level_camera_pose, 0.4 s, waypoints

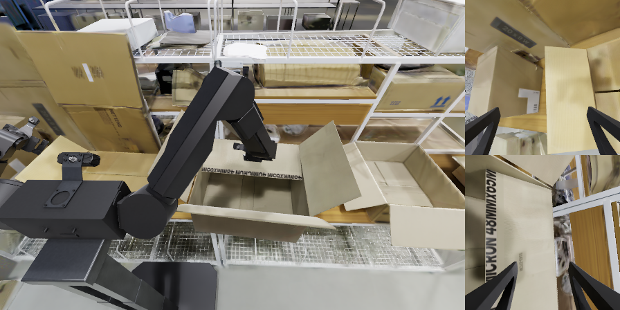R 55 603 639, -42 59 69, 13 -72 69, 57. L -900 577 672, -42 60 68, 78 63 -7, 99. Camera 1014, -1 71 70, 100 1 0
R514651410458559569513428569057 L275644418458560568578563493099

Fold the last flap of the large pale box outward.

R514662409458559569514429569073 L275644418458560568578563493100
